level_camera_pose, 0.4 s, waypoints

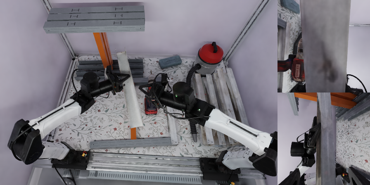R 21 623 349, -84 28 46, 33 94 2, 83. L -61 653 443, 88 11 46, 9 -99 8, 33. Camera 955, -1 87 49, 100 1 0
R505656337416528546533594502083 L485663361588511546509401508033

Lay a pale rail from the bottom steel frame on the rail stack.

R504655335410519538522598503084 L488655363588492547491400499010
